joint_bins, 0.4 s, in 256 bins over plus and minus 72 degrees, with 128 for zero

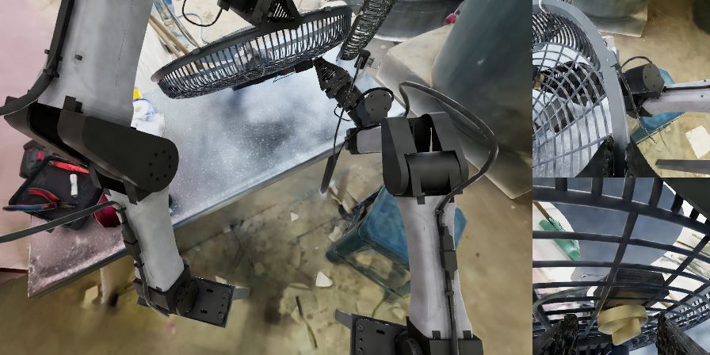R joints 13 158 100 87 -35 63, 594 7 143, 58 72 38, 72 -23 -66, 48. L joints -8 122 148 -82 41 27, 448 57 332, 32 -70 -64, -79 -57 23, 8. Camera 57 -2 557, 42 18 -89, 20 -97 -10

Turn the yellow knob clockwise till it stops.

134 113 106 119 151 60 134 128 128 129 128 128 128 0
